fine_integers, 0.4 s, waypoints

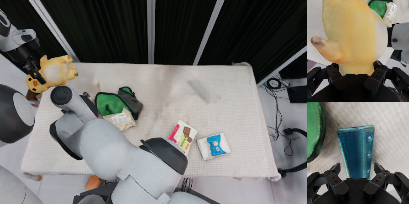R 473 420 20, 23 26 -94, -77 64 -1, 85. L 530 527 190, -34 -26 -90, -72 -55 43, 77. Camera 193 16 851, 37 2 -93, 8 -100 1
47307,42047,1999,-11898,25502,2009,8473,52962,52672,18984,24539,-12094,-2741,7730

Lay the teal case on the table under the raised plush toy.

46881,41803,3062,-11925,25520,2063,8453,52897,52619,18905,24539,-12097,-2722,3751
